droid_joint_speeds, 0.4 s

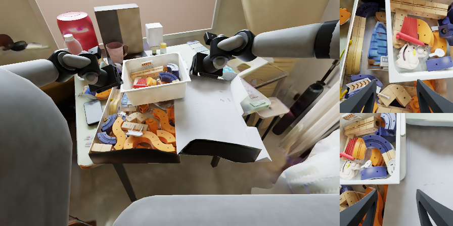R joints -81 29 -85 -77 124 16 19, 621 -49 260, 61 32 -72, 16 -94 -29, 49. L joints -50 63 -52 -95 109 26 18, 596 264 226, 66 -23 -72, 7 -93 36, 49. Torso joints 709. Base. Camera 63 62 608, 70 -1 -71, -1 -100 1

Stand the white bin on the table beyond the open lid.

[0.00, 0.00, 0.00, 0.00, 0.00, 0.00, 0.00, 0.46, 0.00, 0.00, 0.00, 0.00, 0.00, 0.00, 0.00, 0.46, 0.000, 0.048, -0.007, 0.029]
